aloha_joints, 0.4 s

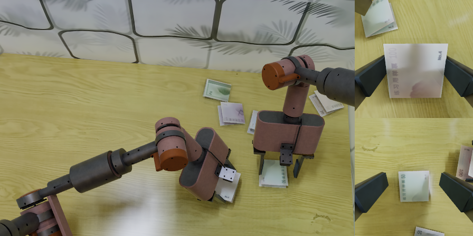R joints -153 -98 120 -77 -11 -71 33, 408 -231 66, -50 0 -87, 0 100 1, 78. L joints -120 -105 152 -85 -38 86 34, 367 -109 42, -13 -48 -87, -96 27 0, 75. Camera 69 -17 1175, 38 3 -93, 9 -100 0
[-2.090, -1.839, 2.652, -1.479, -0.667, 1.503, 0.597, 0.96, -2.673, -1.709, 2.101, -1.346, -0.190, -1.232, 0.575, 1.00]

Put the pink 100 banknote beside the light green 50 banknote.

[-2.089, -1.852, 2.658, -1.464, -0.671, 1.507, 0.605, 0.87, -2.675, -1.714, 2.102, -1.348, -0.192, -1.228, 0.576, 1.00]
